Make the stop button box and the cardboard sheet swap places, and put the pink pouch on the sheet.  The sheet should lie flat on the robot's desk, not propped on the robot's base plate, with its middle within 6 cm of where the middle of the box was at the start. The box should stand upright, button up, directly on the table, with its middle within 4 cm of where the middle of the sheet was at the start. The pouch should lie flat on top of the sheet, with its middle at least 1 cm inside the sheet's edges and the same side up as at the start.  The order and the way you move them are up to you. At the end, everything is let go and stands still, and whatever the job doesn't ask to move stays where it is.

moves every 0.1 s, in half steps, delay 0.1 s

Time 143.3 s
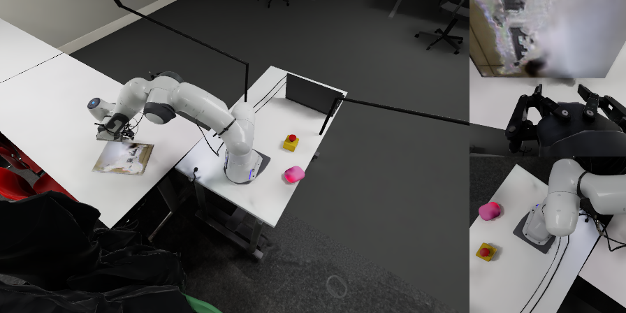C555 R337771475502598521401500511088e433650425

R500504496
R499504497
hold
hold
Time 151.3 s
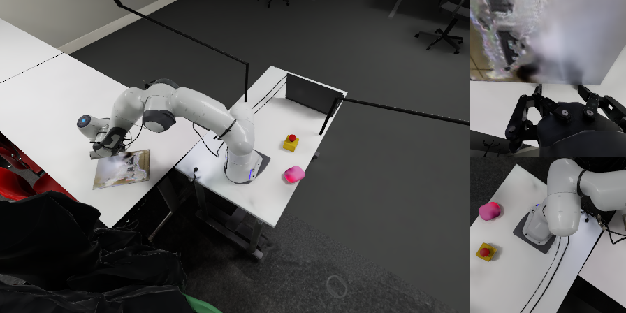C555 R328774451495597523402500479088e431652416

R520504447495486497500
R522504448495486497500
R522504448495484497500
R522504448497484498500
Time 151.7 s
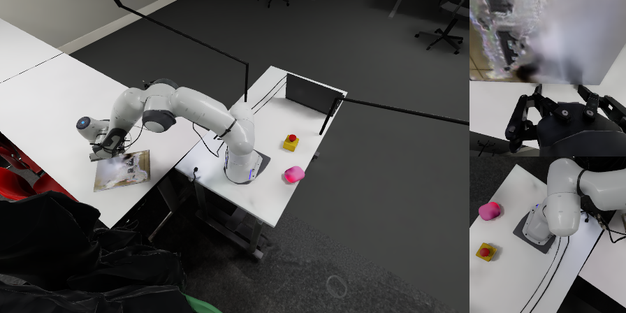C555 R327774447494597522403500475088e432651415

R523504446497484498500
R525504447496486495500
R525504447496486495500
R525504447496486495500
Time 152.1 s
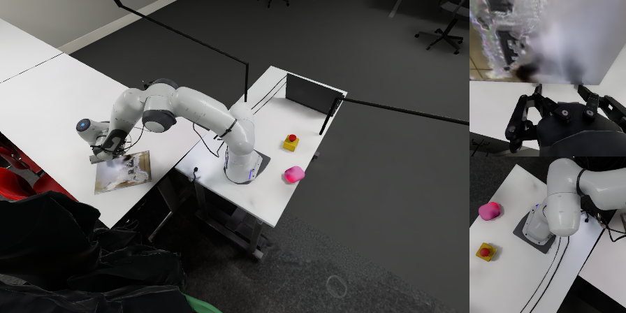C555 R327774444492597522404499470088e432650414

R526504450496484495500
R527504448496484495500
R526504450495484497500
R526504450495486497500
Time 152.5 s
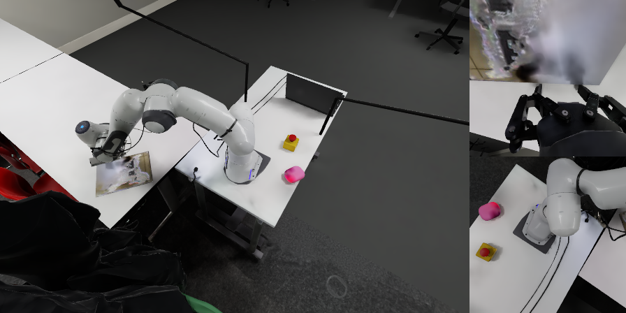C555 R327774441492597522406500466088e432649413

R527504451496486495500
R528504449496486495500
R528504454498488496500
R527504456498488496500
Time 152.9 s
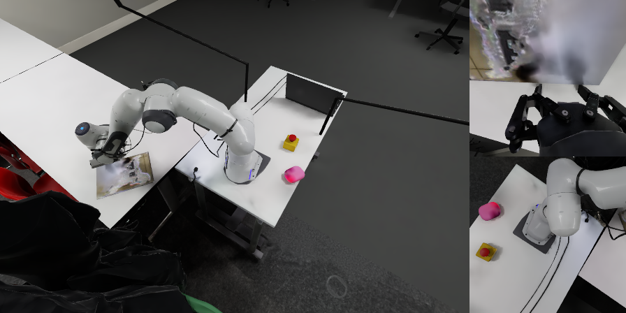C555 R327774438491597521407500463088e432648412

R527504456496486495500
R528504461496488495500
R528504465495490497500
R526504469497492498500
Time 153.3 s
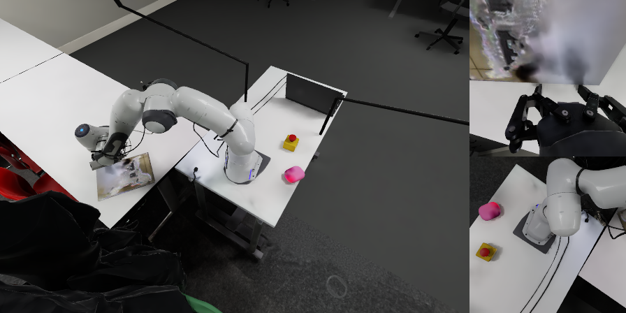C555 R328774435491597521408500460088e433648411

R527504472498492496500
R527504472496494495500
R527504472496494495500
R527504472496494495500
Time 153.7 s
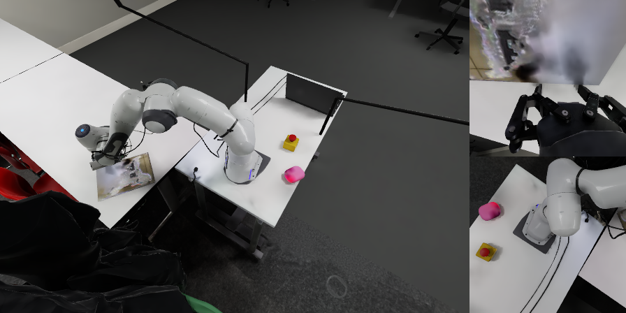C555 R328774435490597521409500459088e433647411

R524504475496494495500
R521504480498496496500
R518504485
R514504492
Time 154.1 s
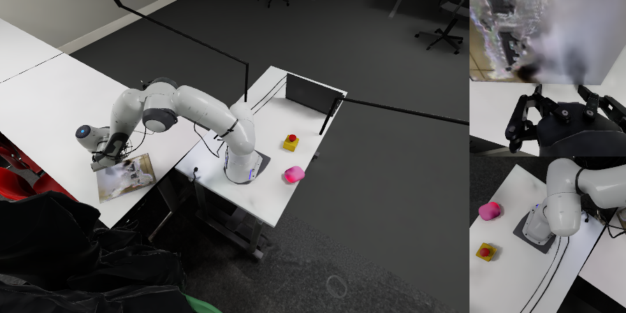C555 R330774432491598520410500457088e433646411

R509504496
R504504500
R503504502
R501504503
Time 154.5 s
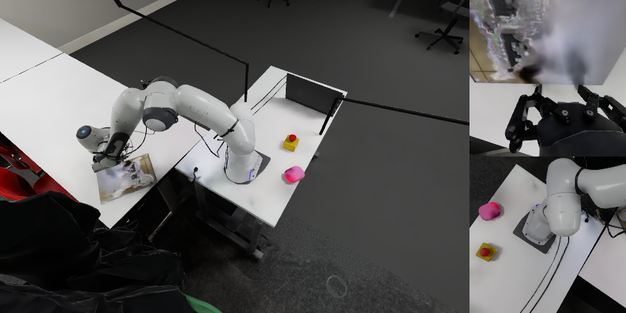C555 R331774431491598519410500457088e434645411

R500504504
R500504504
R500504504
R500504504
R500504504
R500504504
R500504504
R500502500
R500502496500498500500
R500502493
R500502488
R498502487500496500500
R498502485
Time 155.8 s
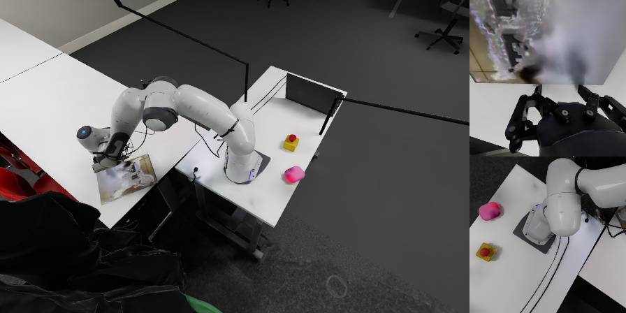C555 R331774430491598519410500456088e434645410

R498502485
R498502485500496500500
R498502485500494500500
R497502482500494500500
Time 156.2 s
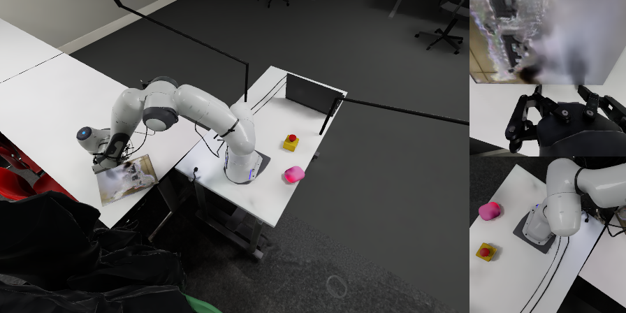C555 R332774428491598519411500455088e434644410

R497502482502492501500
R497502482502492501500
R499502483502492501500
R499502483502492501500
